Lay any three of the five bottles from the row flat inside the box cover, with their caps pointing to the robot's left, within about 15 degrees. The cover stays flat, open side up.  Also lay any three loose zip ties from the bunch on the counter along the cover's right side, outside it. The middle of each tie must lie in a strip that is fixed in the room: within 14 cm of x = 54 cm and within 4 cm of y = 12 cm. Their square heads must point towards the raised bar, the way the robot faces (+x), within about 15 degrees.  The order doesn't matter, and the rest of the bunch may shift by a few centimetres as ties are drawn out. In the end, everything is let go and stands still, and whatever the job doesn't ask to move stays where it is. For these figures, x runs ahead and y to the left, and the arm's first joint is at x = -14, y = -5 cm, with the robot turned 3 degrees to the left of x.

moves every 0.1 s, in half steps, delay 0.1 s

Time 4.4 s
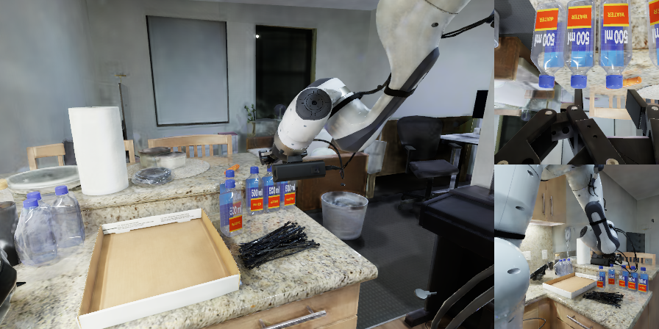C514 R522552459488556582402504483048e585455333

R454510550515500508500
R458508545513500507500
R463506538510500506500
R468504533510500506500
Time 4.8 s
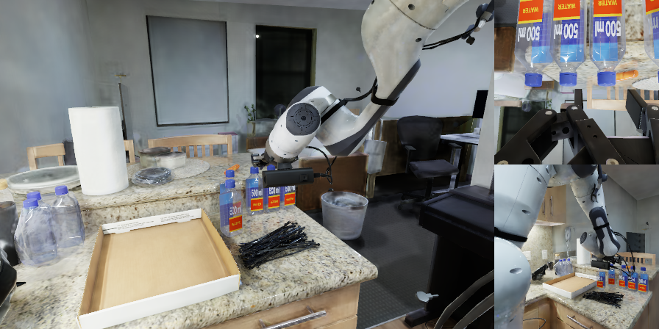C514 R517554464487550585401502483048e583459339

R473504530509500504500
R474502528509500504500
R476502527509500504500
R475502525509500504500
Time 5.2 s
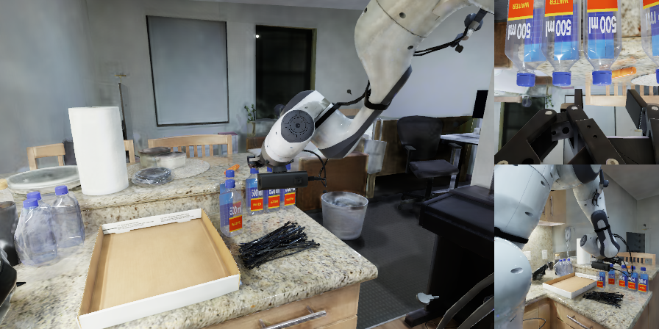C514 R514556467486548587401501484048e582461342

R478500523506500503500
R483500518505500502500
R486498516
R489496513
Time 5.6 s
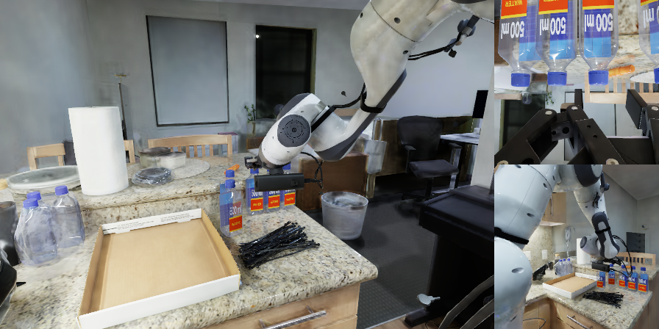C514 R513556468486546588401500484048e581462343

R490496512
R490496512
R491496509
R495500507
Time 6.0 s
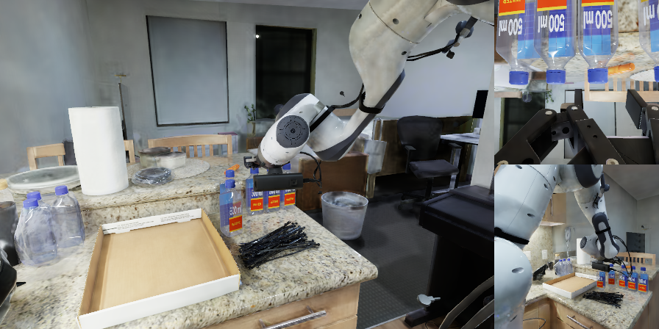C514 R512556469486545588401500484048e581463344

R497500504
hold
hold
hold
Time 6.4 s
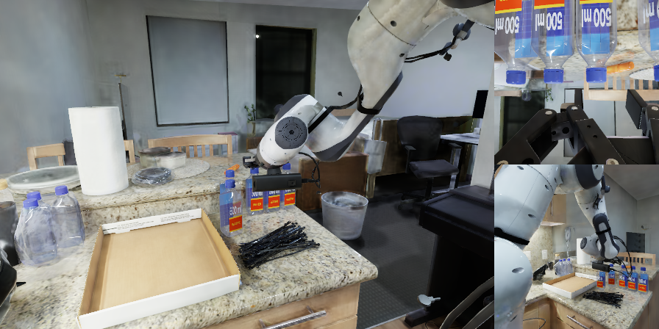C514 R511556470486544588401500484048e581464345

hold
R495508521
R488516545
R483528570
R479538584
R480542586
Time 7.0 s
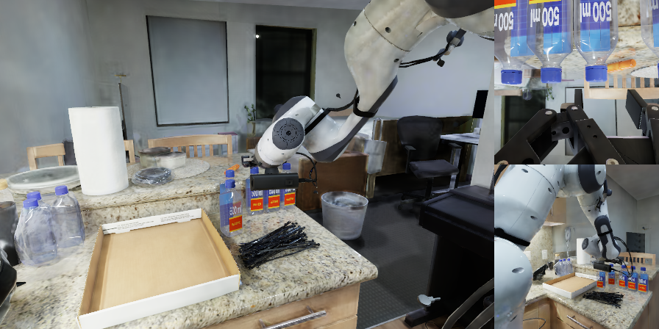C514 R510557475486543589401499484048e580467348

R485534565
R487530557
R489524547
R489518542
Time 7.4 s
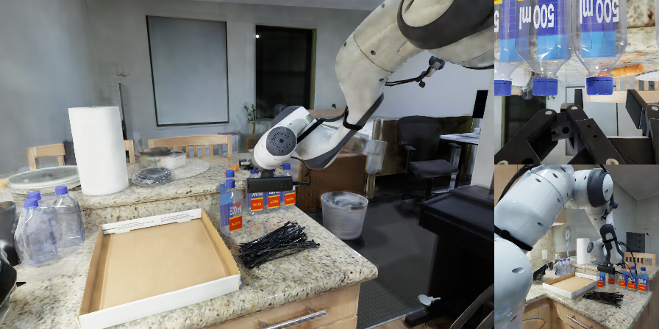C514 R508562484486543589401499485048e579474355

R488518538
R489516531495496498500
R488516524495496498500
R489514522495496498500
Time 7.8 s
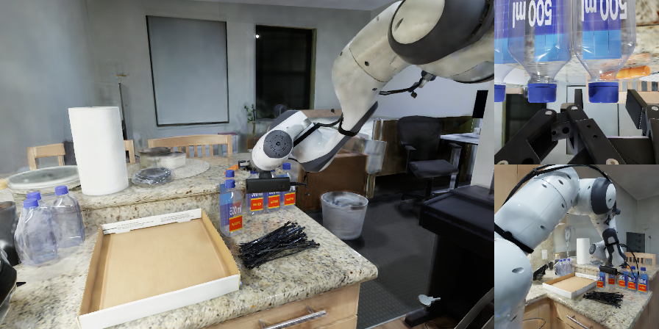C514 R507563489487542590401500485048e578479359

R491514521495496498500
R490514519495496498500
R492512515495496498500
R492510511495496498500
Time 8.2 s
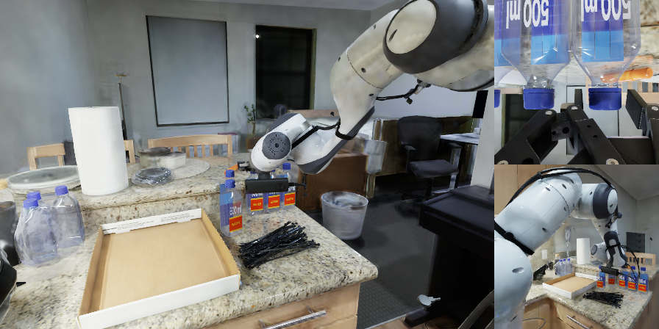C514 R507565492487542590401500485048e578482361

R494506506495496498500
R494504501495496498500
R495502498495496498500
R495502498495496498500
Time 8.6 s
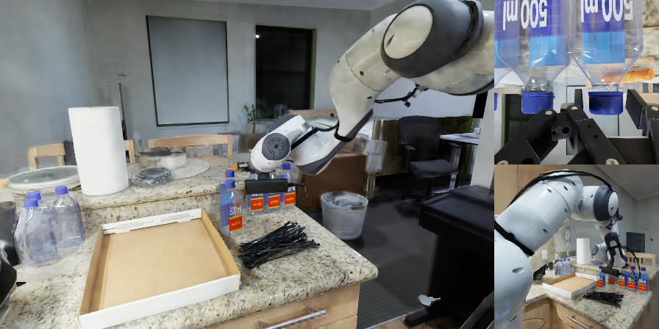C514 R507565493486542590401499485048e578483362

hold
hold
hold
hold
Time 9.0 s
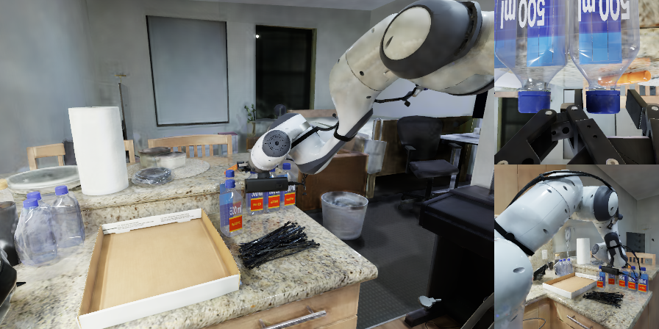C514 R506565493485544589401500484048e577483362

hold
hold
hold
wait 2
R500500500500500500460
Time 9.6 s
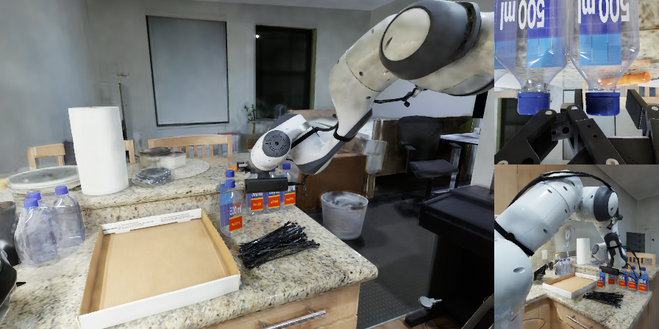C514 R506566493485544588401500483048e577484362

R500500500500500500460
R500500500500500500460
R500500500500500500466
R500500500500500500468
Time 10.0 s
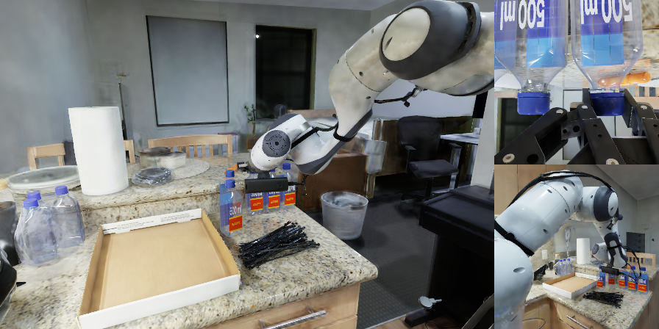C514 R506566493485544588401500483032e577484362

R500500500500500500468
R500500500500500500468
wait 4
R504478473499500498490
R505456445500498496490
R507426408498496492490
R513400375499494489490
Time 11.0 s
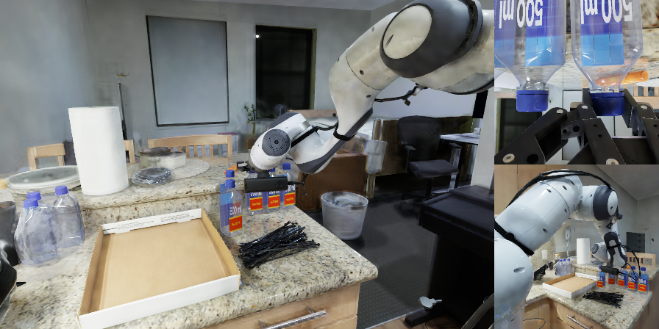C514 R505564491485545588402500483032e577481360

R519414390500496491490
R519410379499492480490
R516414369496486471490
R506416367493480461490
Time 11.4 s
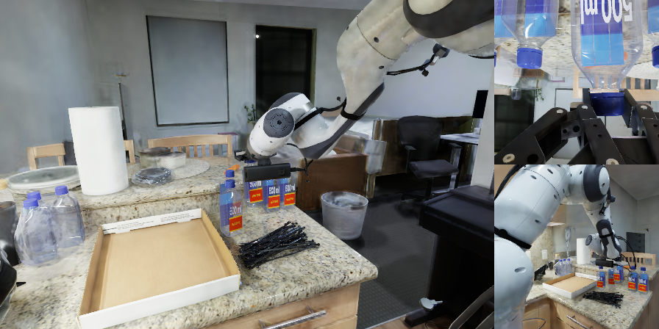C514 R503551479482546587403505478032e579469350

R501416370494476455490
R499424383494474451490
R497436393493474449490
R497446402492472447490
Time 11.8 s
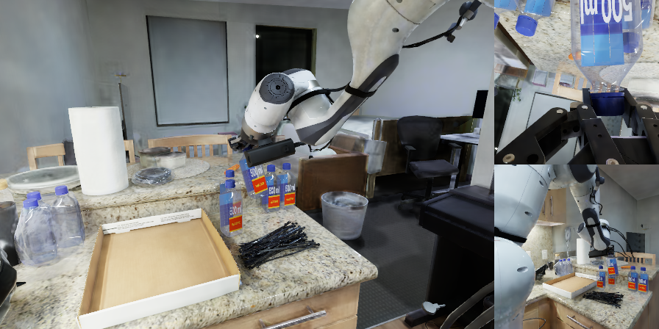C514 R499538464481552583409522465032e580459338

R495452405492472447490
R494456408492472447490
R494456408492472447490
R495458410493472445490
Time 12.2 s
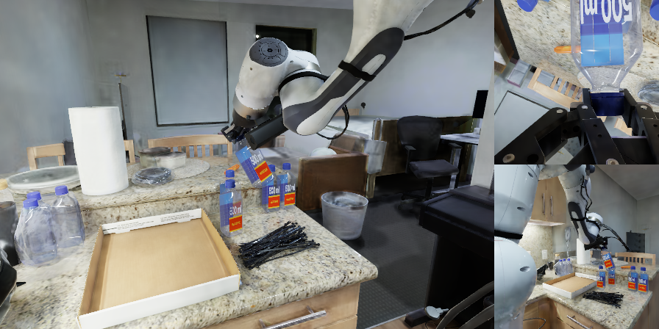C514 R493529454480560578423540450032e581454329

R498460411494474442490
R496464412494474442490
R496468412494476442490
R491476414491476441490
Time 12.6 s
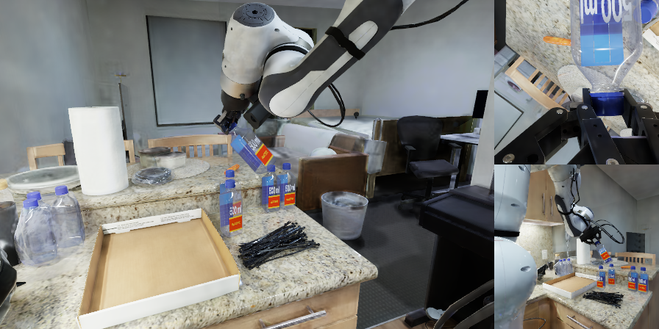C514 R487520444482566573444554437032e581451321

R488482418491474441490
R476488425492474443490
R470494432492474443490
R458510438490474444490
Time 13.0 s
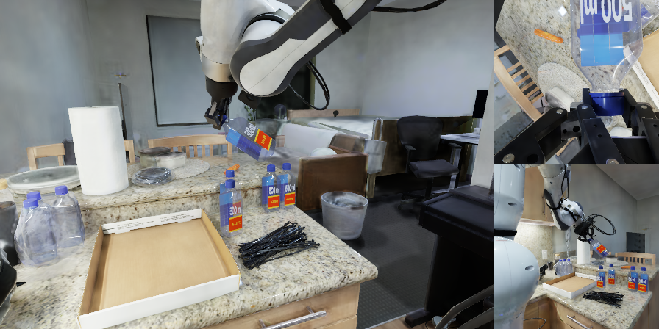C514 R482516433489572569470564429032e580450317

R448522444490474444490
R439544458490478451490
R434560470490480456490
R437566484493484461490
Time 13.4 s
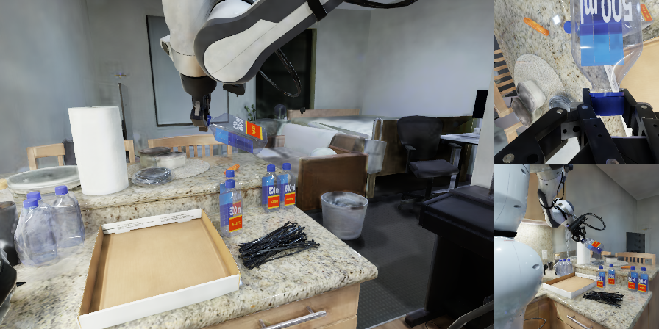C514 R472517423497576565496565424032e575452319

R439572496496486466490
R440574502497490470490
R442574506498492471490
R458556506501494477490
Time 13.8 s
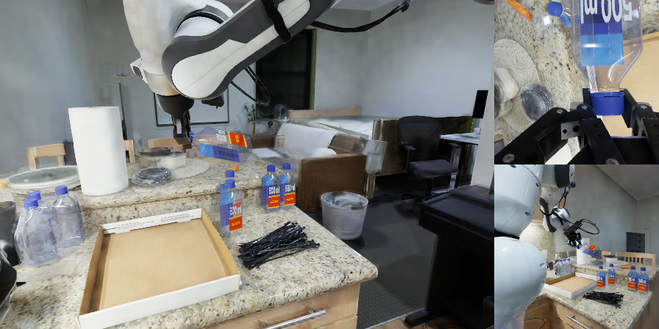C514 R462528421501578562512562422032e567458327

R456554507502496478490
R456554507502496478490
R452560508501494477490
R461550507502496478490
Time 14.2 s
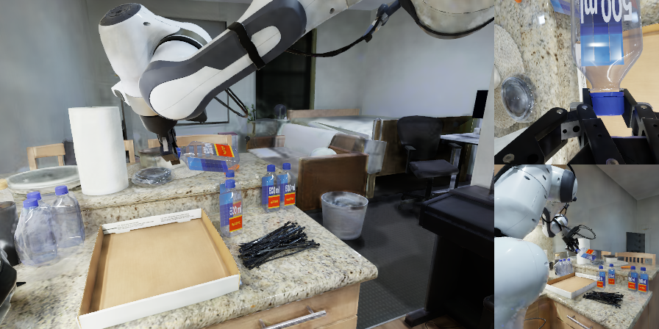C514 R454538420504579561521559422032e560465333

R457552509502496478490
R456554510502496478490
R448558509504494478490
R459548508504496482490
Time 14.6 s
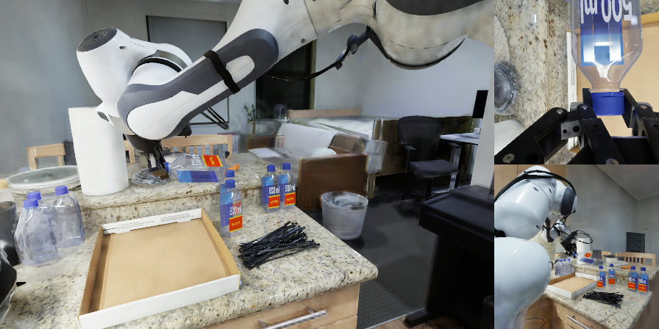C514 R446547420507580560530556422032e551474337

R459554508504498482490
R460556510503498480490
R456562512505496479490
R465550512504498482490
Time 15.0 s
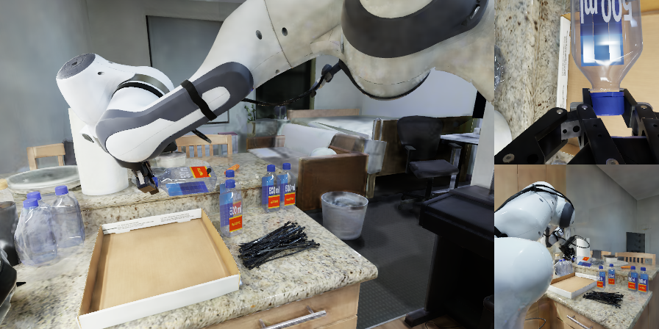C514 R438557419510580560537553423032e543484339

R473558512504500486490
R480564513505502488490
R485572515505502488490
R491558514505502488490
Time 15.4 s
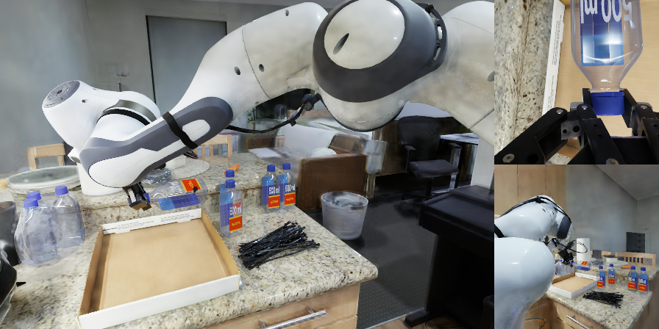C514 R433568419512580559542550424032e537495339

R497562511506504490490
R501566511508504494490
R506570511506504494490
R504558512507504496490
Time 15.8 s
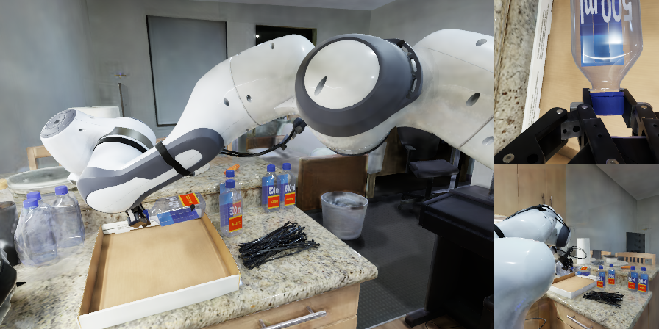C514 R432581419514580559544548424032e533503339

R501552511509504500490
R499544512510506502490
R498538510508506502490
R498532510507506501490
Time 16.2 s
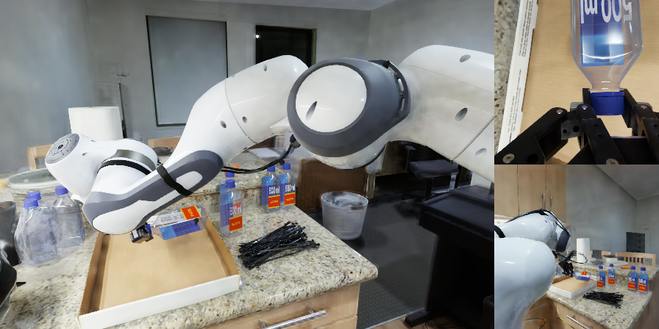C514 R432591419515580559545547424032e531508339

R498524510507504501490
R499518512508504502490
R499512512510504502490
R501510511510504502490
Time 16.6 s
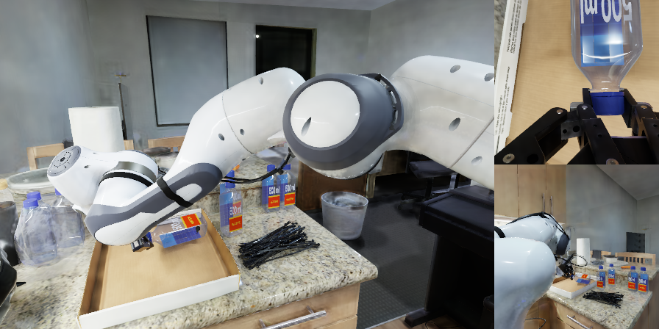C514 R432596419515580558545547424032e531512339

R500510509509506500490
R500510509507506501490
R500506509507506501490
R501502511507506501490
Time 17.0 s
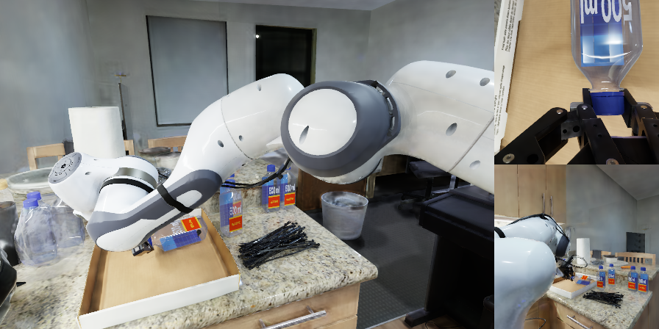C514 R432599419515580559545548424032e530514339

R501496511507504501490
R503492510507504501490
R502492508507504501490
R502492508507504501490
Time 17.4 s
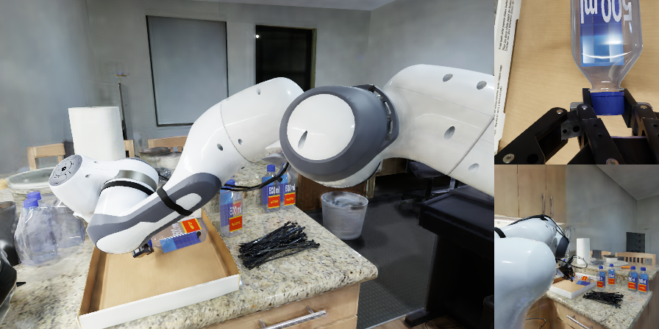C514 R432599420515580559545548424032e530515339

R504492507507504501490
R503496505504504500490
R504498503
R504500500
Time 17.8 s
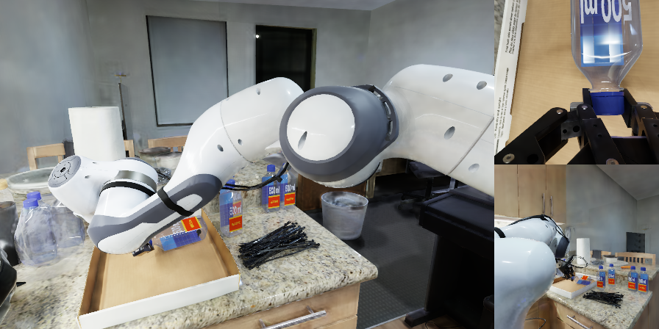C514 R431599421515578561543550425032e530515339

R504500500
R505500497
R504498498
hold
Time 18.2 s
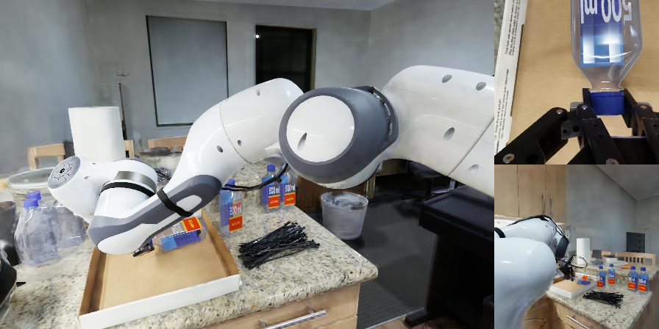C514 R432599421515578561543550425032e530515339

hold
hold
hold
hold
R500500500500500500516
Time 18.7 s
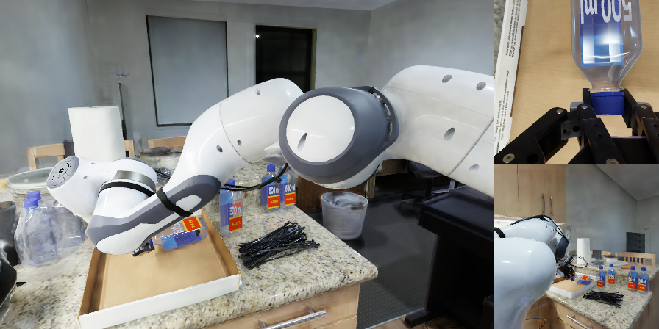C514 R432598421516578561543550425032e530515339

R500500500500500500516
R500500500500500500516
R500500500500500500508
hold
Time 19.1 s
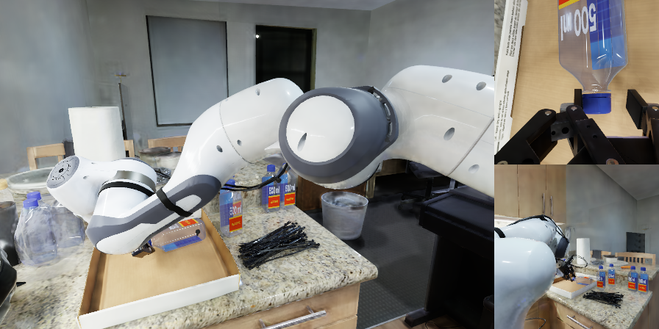C514 R432598421516578561543550425048e530515339

hold
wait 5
R499468489
R496436480
R500392470501504506500
